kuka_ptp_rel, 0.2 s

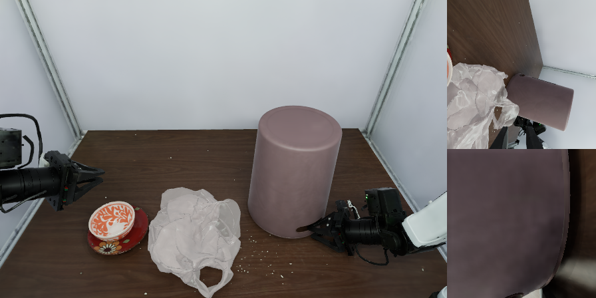R joints 10 94 17 30 -44 57, 265 -237 21, 37 77 -52, -27 -45 -85, 27. L joints -9 48 43 -28 29 -73, 262 275 234, 64 -60 -47, 36 -31 88, 15. Camera -174 1 661, 78 0 -63, 0 -100 -1

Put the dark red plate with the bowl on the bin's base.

R: PTP_REL {A1 -1.29, A2 -0.73, A3 -0.46, A4 -1.23, A5 -0.78, A6 -1.60}
R: GRIP(27.5)
L: PTP_REL {A1 8.85, A2 1.09, A3 -1.66, A4 -2.85, A5 6.80, A6 7.75}
L: GRIP(15.3)
